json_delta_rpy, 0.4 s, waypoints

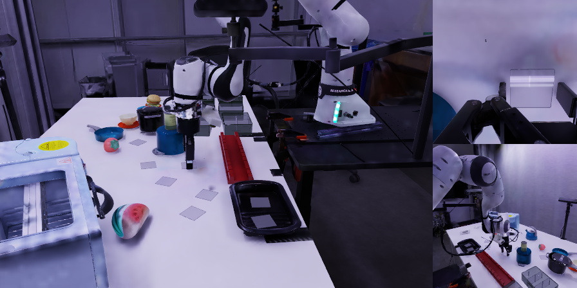R 542 204 11, 2 -1 -100, -9 100 -1, 62. Camera 500 1313 534, -4 -92 -38, -100 5 0

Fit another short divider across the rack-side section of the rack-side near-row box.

{"arm": {"position": {"x": -0.2, "y": 0.6, "z": -2.7}, "rotation": {"roll": 0.1, "pitch": 0.1, "yaw": 0.0}, "grip": 0.67}}
